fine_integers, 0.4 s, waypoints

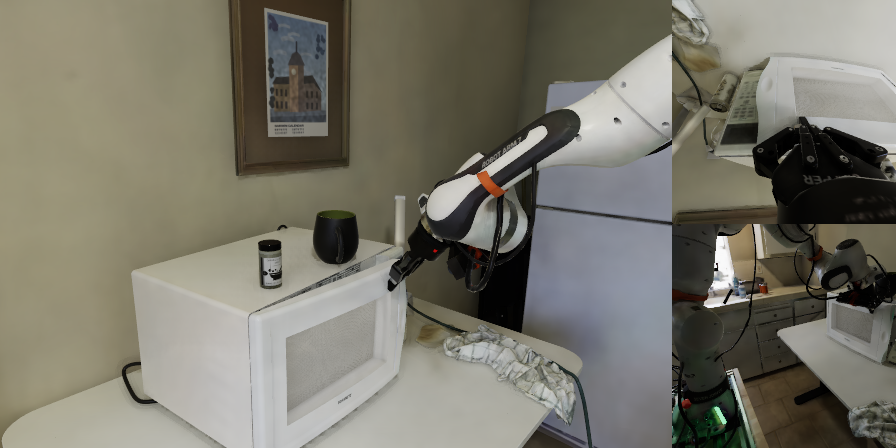R 730 11 269, 58 7 -81, -11 99 1, 0. Camera 240 738 602, 65 -72 -22, -74 -67 1
72989,1080,26906,-1396,25184,531,0

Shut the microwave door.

72835,1141,27132,-1394,25184,578,30
